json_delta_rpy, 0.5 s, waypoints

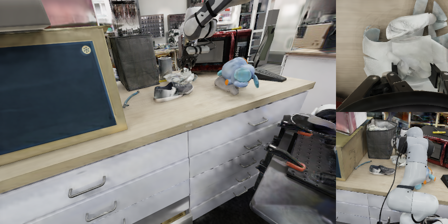R 778 -151 72, 23 -4 -97, 33 94 4, 47. Camera 192 565 283, 65 -58 -48, -70 -71 -9

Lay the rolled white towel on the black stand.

{"arm": {"position": {"x": -18.9, "y": -9.4, "z": 183.2}, "rotation": {"roll": 0.3, "pitch": 0.2, "yaw": -0.1}, "grip": 0.08}}
